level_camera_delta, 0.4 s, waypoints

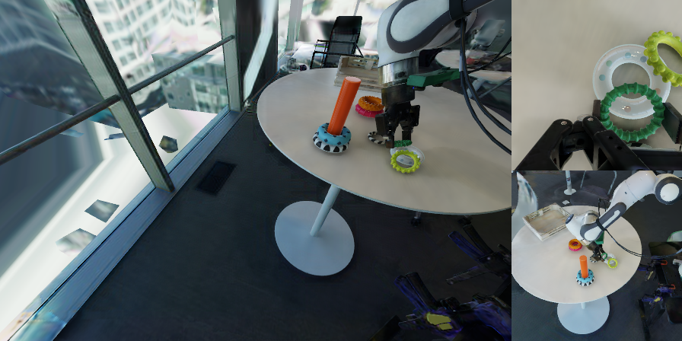R 424 354 455, 22 83 -51, -92 0 -38, 63. Camera 378, 1 72 69, 100 -1 0

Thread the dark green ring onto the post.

R489440515508504502460
